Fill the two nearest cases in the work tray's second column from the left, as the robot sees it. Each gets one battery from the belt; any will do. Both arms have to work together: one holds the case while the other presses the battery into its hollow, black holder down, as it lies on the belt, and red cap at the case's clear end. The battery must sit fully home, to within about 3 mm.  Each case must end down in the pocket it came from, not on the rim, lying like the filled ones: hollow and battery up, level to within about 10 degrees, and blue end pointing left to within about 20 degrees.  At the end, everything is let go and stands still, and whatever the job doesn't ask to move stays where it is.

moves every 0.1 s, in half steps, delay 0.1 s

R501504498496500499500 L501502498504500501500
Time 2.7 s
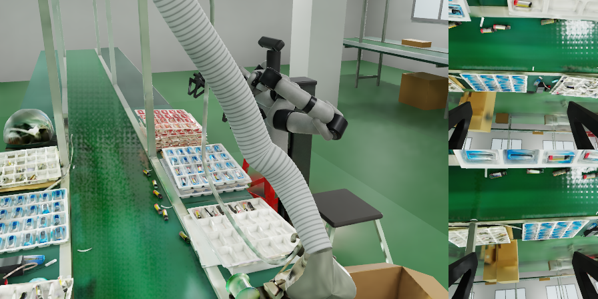C520 R458618752449582475536494407089e522618821 L499619639446583486531504405089e594617627

R501510496493496497500 L501504498507502505500
R503530491476492489500 L500514494522504510500
R506552485460488481500 L500522487535506515500
R511570476448482472500e528572487 L496532483548506520500e512568526
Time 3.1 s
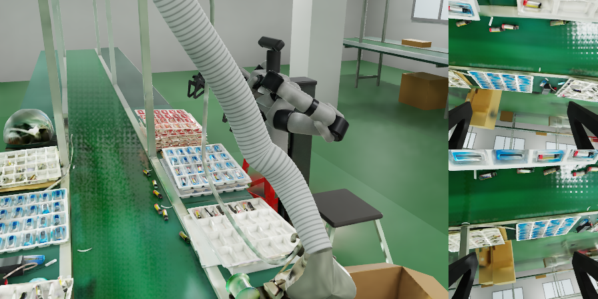C520 R458626749458579456539471412089e525624820 L499623638440580504527525407089e595623630

R514578469444478468500e518580479 L489538483555508525500e501580526
R512572457444472466500 L476544489557510525500
R511568453449468464500 L470544489556510521500
R513566449461466462500 L457556490555510514500
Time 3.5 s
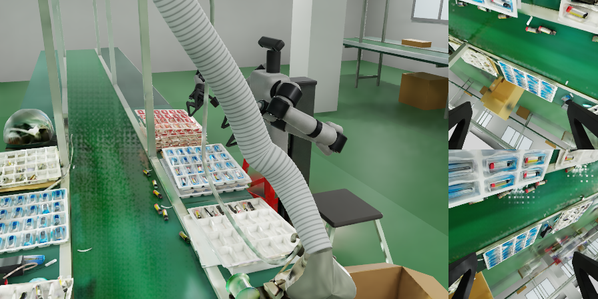C520 R461642742487567427541436435089e525634817 L495633636432565535517560421089e593635633

R508552450466468464500 L450556492549508512500
R506542449478468466500 L439558498545508504500
R501536451488470470500 L432556498542508501500
R499526457497474473460 L429554501538506495460
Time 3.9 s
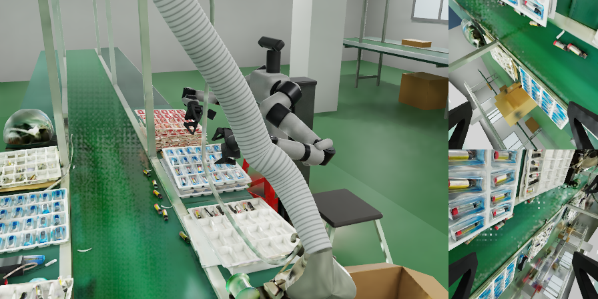C520 R463653732519552417532416456089e513637814 L483647636434547558512583446089e583643633

R498522461503478475460 L427552502536504490460e437490470
R497516467508480478460e420438491 L425546502530504483460e437466457
R496514471511482476476e419430487 L426546498524502477471
R490508475517488478492 L427534496521500472488
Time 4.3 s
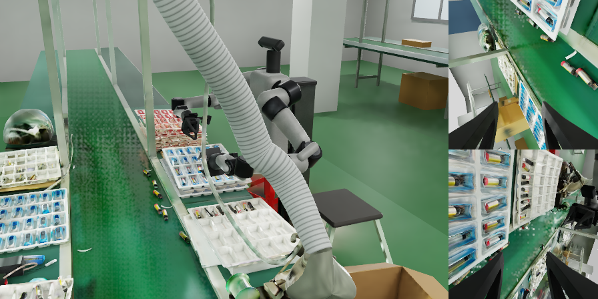C520 R464660724542548423520412457033e498629810 L469660639442539571522592467031e569641627

R486506475521492478500 L427532496521498467500
R485504477528494476500 L430522493517496459500
R483500477531498475500 L428514492514494456500
R485494477537504475500 L434506494510490450500
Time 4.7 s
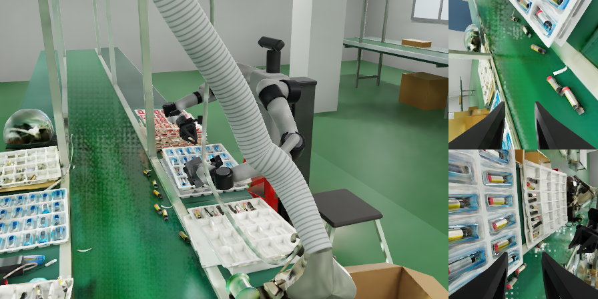C520 R464664720556551434504419441031e485615804 L458669640454544577550585482027e552629622

R486496480544510474500 L436504495508488445500
R491496490551518472500 L446502497502486439500
R495496496558526470500 L453504495496480437500
R510500508562536472500 L466508500488478440500
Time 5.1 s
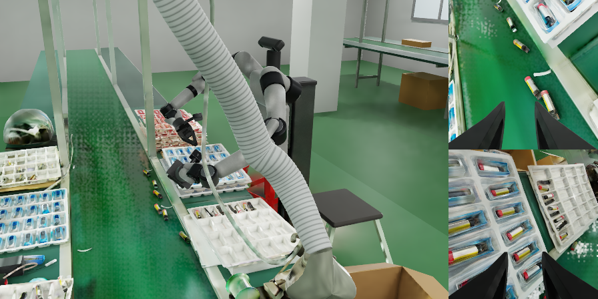C520 R465665717561558446479447418031e480599798 L448674639469560574584554492027e539617621

R518504515563542474500 L474514501481478442500
R537508527558546481500 L482524504473476447500
R542512531556550487500e555434542 L482528504466474455500e484470503
R553514530551552494500e561440542 L481536510458478465500e480480508
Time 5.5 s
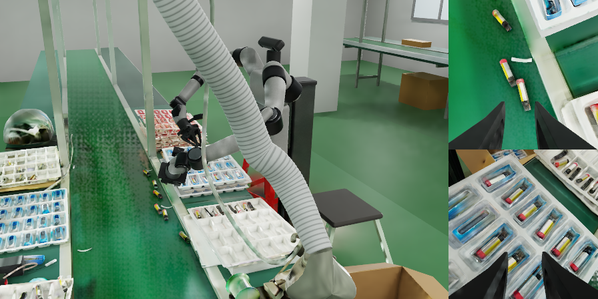C520 R471669720555571456447489416031e486586802 L444680639484581557598518503027e535609622

R560516529547554500500 L483546511454478468500
R570524528542550507500 L482556515450478473500
R569522526539548515500 L474556518446480480500
R571524522535542521500 L470550519449484487500
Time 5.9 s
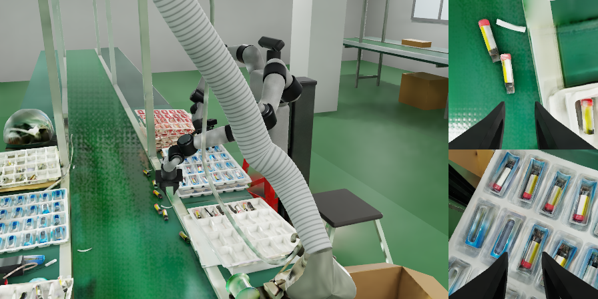C520 R484675725537586464420510441031e495578807 L442692640498597523598498517027e528608626

R574524519532538523500 L471548521455488494500
R571524516527532525500 L479542509471492498500e464532534
R570522511523526524500 L487536506485498499500e481532523
R567524504515518516500 L496528500
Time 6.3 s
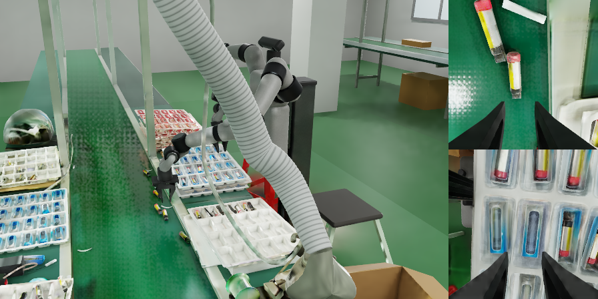C520 R496680729510597477407501464031e496579807 L438701644500600501598500521027e519611633

R559530503512512509500 L501524496
R538532501507506503500e458540469 L498512495
R529530498e466522470 L494502500
R504528500 L493496497
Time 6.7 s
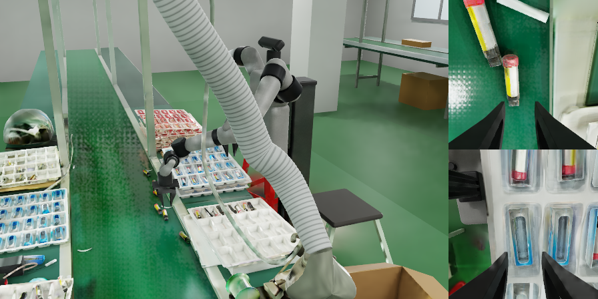C520 R504686729506598482405500469031e488588803 L439704643502600501597498523027e519614634

R498526499 L494496498
R506520502 L494498498
R508514501 L494498498
R506508500 L496498499
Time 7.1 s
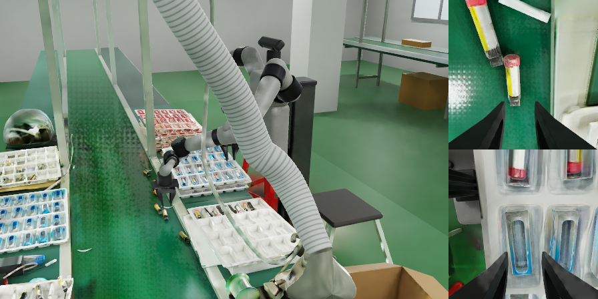C520 R503690729505598482405499469031e486590800 L439704643501600500597499523027e519614634

R506504500e495496492
R504502501e496494492
R503500503
hold
